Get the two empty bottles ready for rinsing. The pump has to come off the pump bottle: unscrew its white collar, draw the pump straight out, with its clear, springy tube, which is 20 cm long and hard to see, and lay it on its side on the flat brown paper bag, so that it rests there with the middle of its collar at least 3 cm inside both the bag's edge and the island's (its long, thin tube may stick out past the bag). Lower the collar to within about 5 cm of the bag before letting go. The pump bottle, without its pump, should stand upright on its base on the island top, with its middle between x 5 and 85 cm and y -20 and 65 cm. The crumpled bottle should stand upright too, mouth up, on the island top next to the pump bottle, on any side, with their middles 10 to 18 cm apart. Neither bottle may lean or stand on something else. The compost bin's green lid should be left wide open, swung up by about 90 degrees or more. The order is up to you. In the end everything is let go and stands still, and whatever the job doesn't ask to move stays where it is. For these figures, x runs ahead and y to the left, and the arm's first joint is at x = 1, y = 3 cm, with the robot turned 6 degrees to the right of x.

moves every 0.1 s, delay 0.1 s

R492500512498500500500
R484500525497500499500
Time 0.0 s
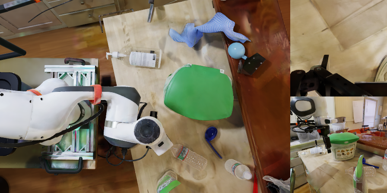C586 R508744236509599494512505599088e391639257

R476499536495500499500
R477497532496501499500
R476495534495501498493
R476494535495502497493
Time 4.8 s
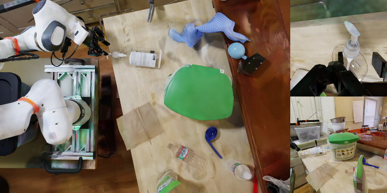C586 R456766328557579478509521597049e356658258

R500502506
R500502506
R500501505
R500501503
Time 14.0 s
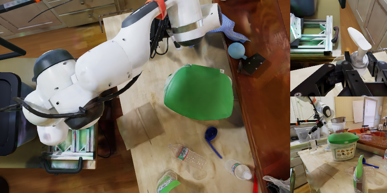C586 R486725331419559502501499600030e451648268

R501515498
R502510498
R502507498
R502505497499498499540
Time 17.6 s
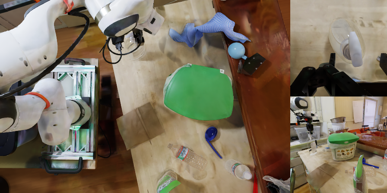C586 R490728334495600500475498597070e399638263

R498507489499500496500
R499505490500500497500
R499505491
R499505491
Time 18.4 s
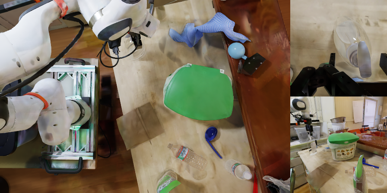C586 R489731331500600499474501596070e394639263

hold
hold
R500500502
R500500503
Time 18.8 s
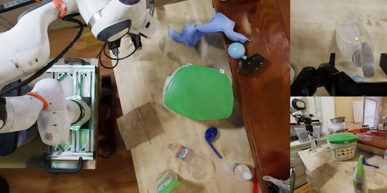C586 R490730330501600500474501597070e393639262

R499500503
R499500503
R499500503
R500500502
hold
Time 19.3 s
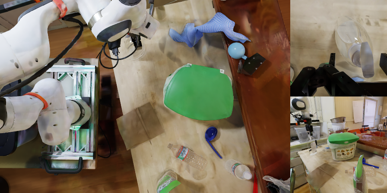C586 R490730330500600500474500597070e393639262

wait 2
R498500501
R496500502
R495500502
R495500501
R495500501
R495500501
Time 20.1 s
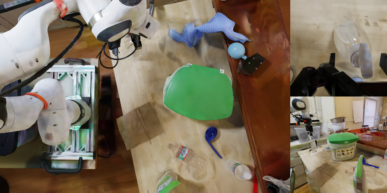C586 R489731331500600501474499597070e393639262

R495500500499500500460
R495500500499500500460
R495500500499500500460
R496500500499500500460
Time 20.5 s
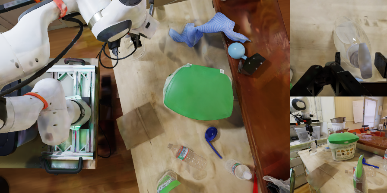C586 R489731331500600501474499597051e393639262

R496500499499500500460
R497499498499501500464
R498499498499501500470
R498499498499501500470
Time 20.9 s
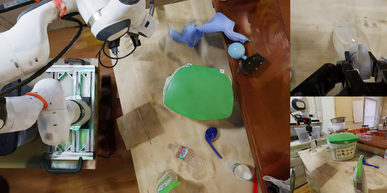C586 R488731331500600501474499596029e393639262

R499500498499501500470
hold
hold
hold
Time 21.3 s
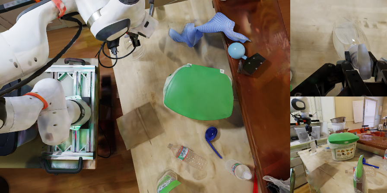C586 R488731331500600500474500597029e393639262

hold
R501508499
R501516499
R501515499
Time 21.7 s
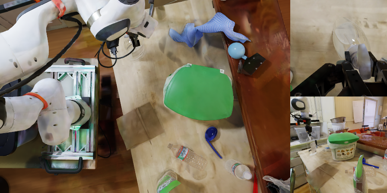C586 R488731331499600500474500597029e392639262

R502514500
R502514500500486499490
R502514500500472500490
R502514499500450500490
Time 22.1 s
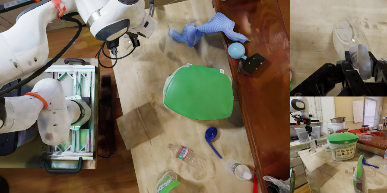C586 R488731331500600500470500595029e392639262

R502514498500434500490
R503514498500424500490
R505514498500420500490
R507514498500418500490
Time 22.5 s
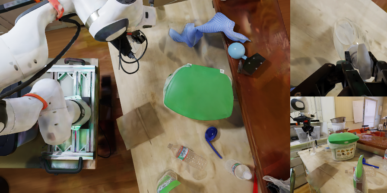C586 R486731331500600500421500561029e393639260

R508515499500417500490
R508514499500417499490
R508514500500417499490
R508514501500440499490
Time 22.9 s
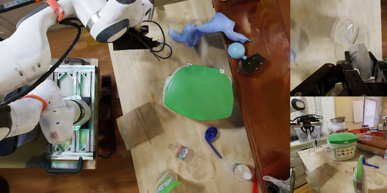C586 R486731331499600500401500485029e396638257

R508514501500464500490
R509503501500482500490
R509492501500490500490
R509480501500493499490
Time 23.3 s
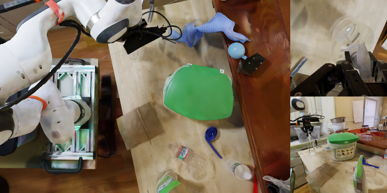C586 R486731331499600500413500450029e397638255

R509469501499495499490
R508472500500495499490
R508480500500496499490
R507490499500496500490
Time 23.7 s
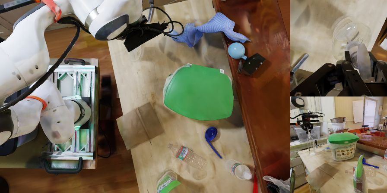C586 R486725331500600500414500449029e396638254

R507497499499496500490
R507499499499496500490
R507499499499496500490
R507499500
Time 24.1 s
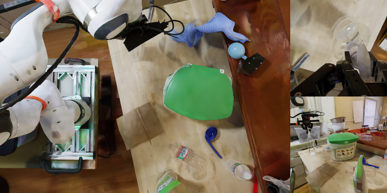C586 R486723331500600500415500447029e396638254

R505500501
R504500502
R502501502
hold
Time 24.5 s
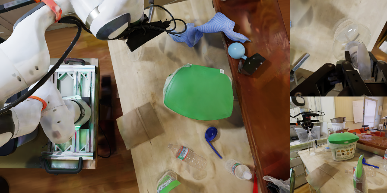C586 R488723331500600500416500445029e397638254

hold
hold
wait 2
R499479499
R499459499
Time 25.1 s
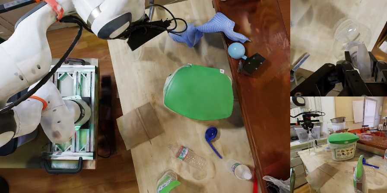C586 R488723331500600499416499445029e398638254

R500437500
R500423500
R500418499
R500418499
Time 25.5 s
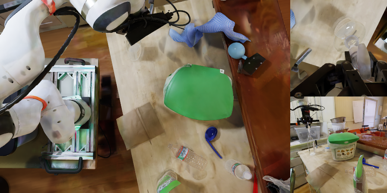C586 R488706331499600499417499445029e397638254

R501419500
R503420501
R504427503
R506434504
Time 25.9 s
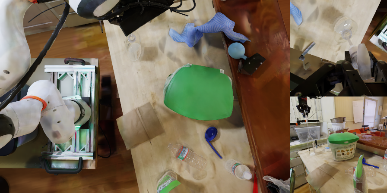C586 R486682330501600500417501445029e398638254

R507455506
R508472507
R510497495496504500490
R511514482492505498490
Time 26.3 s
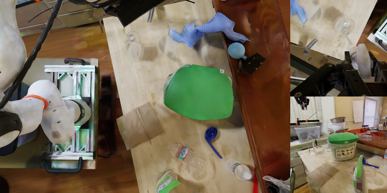C586 R487667329501600500417501444029e402637256

R511525472489507497490
R506523476491506497490
R504528475491506496490
R503532473489506494490
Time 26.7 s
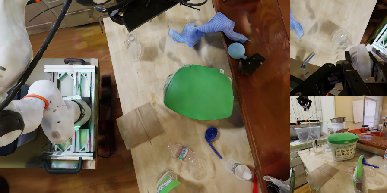C586 R491672322502599490415496447029e403637257

R503537469488507493490
R502531478491505493490
R503534480491505492490
R504537480490505491490
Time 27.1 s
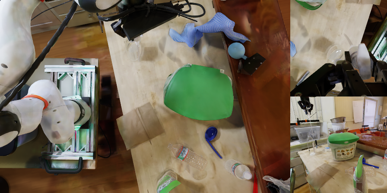C586 R492680314503597478413492452029e401637256

R505543477488506490490
R504537482491505491490
R504537480490504491490
R505537477490504490490
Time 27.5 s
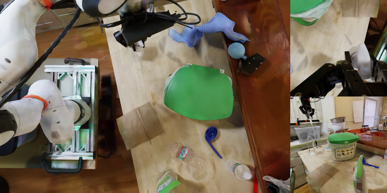C586 R494690308507594466411491456029e399638256

R505540473488504489490
R504534479491504491490
R503535477490503491490
R504536474490503490490
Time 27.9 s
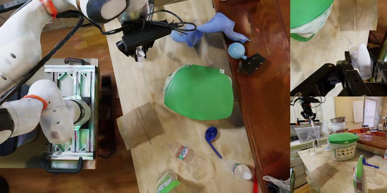C586 R495699301511588454409490460029e397638256

R505539470489503489490
R503533476491503491490
R502533474491502491490
R503533472491502490490
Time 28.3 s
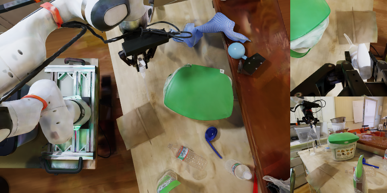C586 R497708293514582444407491464029e396638256

R503537467490502489490
R502531473493502491490
R501532472493501491490
R501533470492501491490
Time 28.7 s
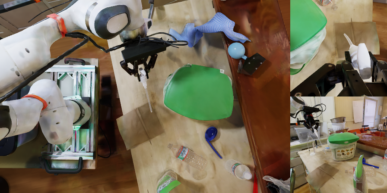C586 R498717285517575436406492466029e395638257

R501536466491500490490
R500530472493500491490
R499532471494500491490
R499532469494500491490
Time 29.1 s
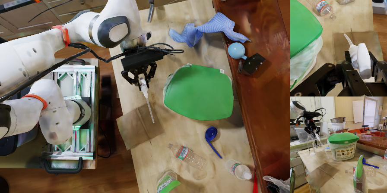C586 R499725277520567429406494467029e395638258

R499535464493500491490
R498529471495500492490
R497531470495499493490
R497532469494499492490
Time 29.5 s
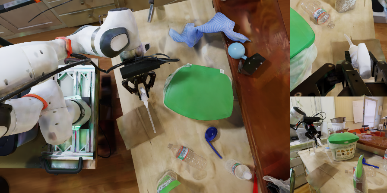C586 R499732268524560424405496468029e395638259

R497536464493499492490e503500504
R497531471495499493490e504500504
R496534471495500494490
R497536469495500494490
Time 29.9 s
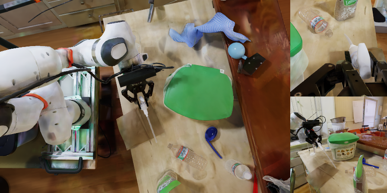C586 R498739259528552419406499467029e396638259

R497540464494500494490
R497536470496500495490
R495538470496501496490
R495539470496501496490
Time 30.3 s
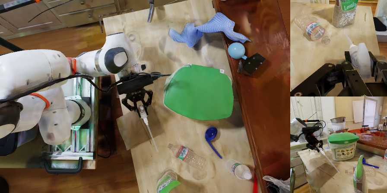C586 R498746250530544415406500467029e401637261

R494542467494501496490
R494537473496501497490
R493540473495502498490
R493541473494502498490
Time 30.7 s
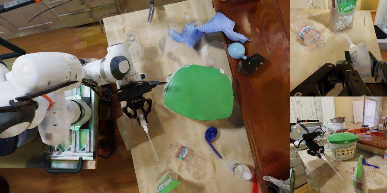C586 R498755241531537412406501467029e412637263

R493543469492503498490
R492537474494503499490
R493539484497503500490
R495538493
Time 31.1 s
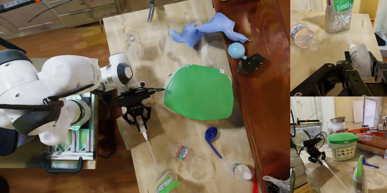C586 R497764234531530410406499467029e427639265

R497534497
R496530497
R496524496
R495519495
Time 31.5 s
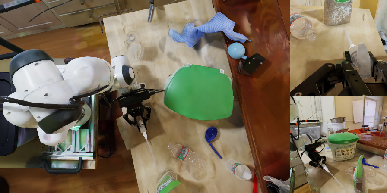C586 R498771233531529409406498467029e438642266

R495513495501502499540
R495509495501502499540
R494506495501502499540
R494505495501502498540
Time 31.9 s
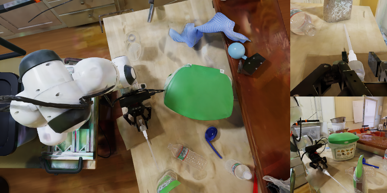C586 R498774234531529409405498468043e443644266

R494505495501502498530
R493505495501502499521
R494505495501502499511
R495503496
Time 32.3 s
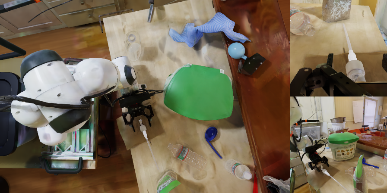C586 R497775233530529409405499469077e444644266

R496502498
R498500500
hold
hold
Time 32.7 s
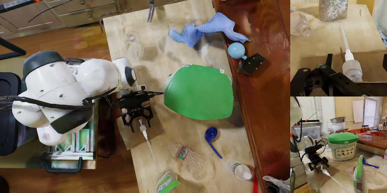C586 R496776232529529409405500470078e444644266

hold
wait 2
R501478499507499502500
R502457497514498505500
R504437495519497507508
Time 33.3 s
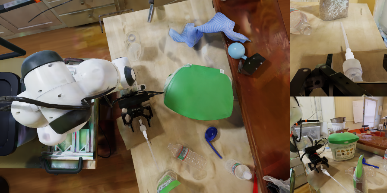C586 R497775232529532410405500469078e440643265

R503421492522497507508
R508419489524495506508
R516421487525493503500
R522435485525492503500
